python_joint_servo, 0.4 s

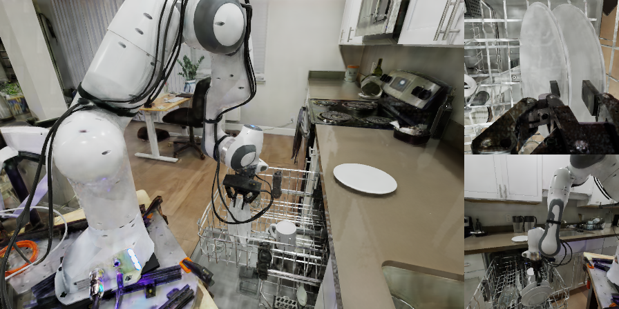R joints -8 35 13 -138 -10 168 -25, 435 86 -146, -10 10 -99, -63 76 14, 27. Camera -16 -501 451, 52 73 -44, 81 -58 0
arm.servo_j([-0.138, 0.609, 0.232, -2.417, -0.178, 2.931, -0.442])
arm.gripper.move(0.027)

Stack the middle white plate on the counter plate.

arm.servo_j([-0.118, 0.652, 0.215, -2.388, -0.186, 2.961, -0.436])
